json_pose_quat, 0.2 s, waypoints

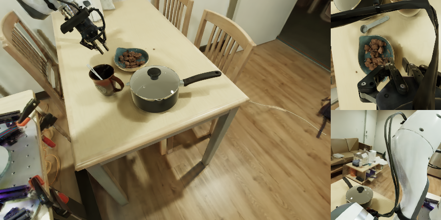R 478 392 97, 35 -39 -85, -87 21 -45, 27. Camera 356 -416 584, 31 54 -78, 87 -49 0
{"arm": {"position": [0.478, 0.392, 0.097], "rotation": [0.025, -0.566, 0.778, -0.270], "gripper": 0.027}}

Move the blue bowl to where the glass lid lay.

{"arm": {"position": [0.491, 0.397, 0.077], "rotation": [0.033, -0.546, 0.778, -0.307], "gripper": 0.028}}
